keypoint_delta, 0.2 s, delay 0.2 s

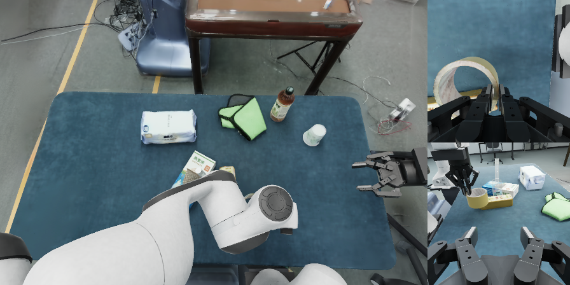R 452 704 176, -91 42 2, 6 7 100, 61. L 129 784 56, 3 100 -2, -9 -2 -100, 9. Camera 918, 0 92 38, 100 0 0

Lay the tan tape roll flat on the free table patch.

R510504517503490483488482484 L554503503492501515493500498
